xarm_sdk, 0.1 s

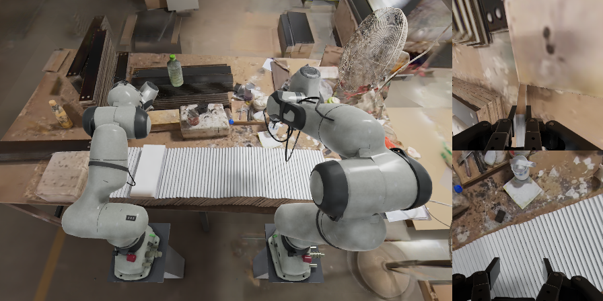R 451 -297 372, 8 4 -100, -39 -92 -6, 60. L 633 541 95, -23 60 -77, -4 -79 -61, 15. Camera -191 -33 1255, 51 -1 -86, 0 -100 2
right.set_servo_cartesian([450.6, -297.3, 371.5, -176.3, -3.2, -23.5])
right.set_gripper_position(581)
left.set_servo_cartesian([632.7, 540.8, 95.0, -141.7, 12.0, 6.4])
left.set_gripper_position(143)

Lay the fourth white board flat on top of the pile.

right.set_servo_cartesian([484.9, -269.6, 323.4, -177.3, 4.7, -30.5])
left.set_servo_cartesian([622.7, 540.7, 94.3, -141.1, 12.0, 6.5])
left.set_gripper_position(349)
